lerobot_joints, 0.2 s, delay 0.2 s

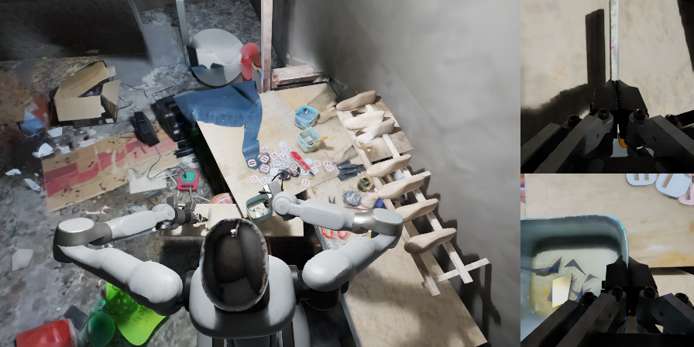R joints -9 39 -52 118 107 -33 58, 438 -107 81, 44 15 -89, 34 -94 1, 3. L joints -18 -29 98 -99 -124 15 -5, 389 199 -23, 20 -49 -85, -2 -87 50, 4. Camera -111 -47 1391, 47 -2 -88, -5 -100 -1
{"right_j1.pos": -9.4, "right_j2.pos": 39.2, "right_j3.pos": -51.8, "right_j4.pos": 117.7, "right_j5.pos": 107.0, "right_j6.pos": -32.9, "right_j7.pos": 58.2, "right_grip.pos": 3, "left_j1.pos": -17.5, "left_j2.pos": -28.7, "left_j3.pos": 98.2, "left_j4.pos": -99.3, "left_j5.pos": -123.9, "left_j6.pos": 15.4, "left_j7.pos": -5.3, "left_grip.pos": 4}

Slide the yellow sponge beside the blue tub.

{"right_j1.pos": -1.8, "right_j2.pos": 47.9, "right_j3.pos": -56.9, "right_j4.pos": 104.8, "right_j5.pos": 104.9, "right_j6.pos": -34.9, "right_j7.pos": 50.7, "right_grip.pos": 0, "left_j1.pos": -15.9, "left_j2.pos": -29.4, "left_j3.pos": 98.3, "left_j4.pos": -98.3, "left_j5.pos": -124.1, "left_j6.pos": 13.7, "left_j7.pos": -4.9, "left_grip.pos": 0}
